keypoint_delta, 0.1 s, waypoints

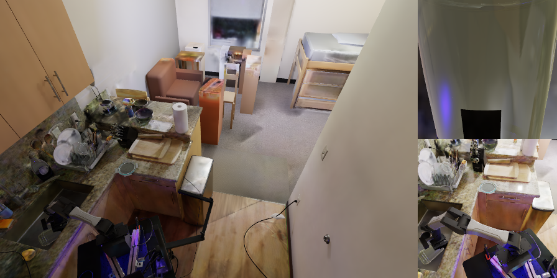R -1108 1620 733, -15 95 -29, -67 12 73, 70. Camera 1499, 0 68 73, 100 0 0

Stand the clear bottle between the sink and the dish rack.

R494442508497500502504500494
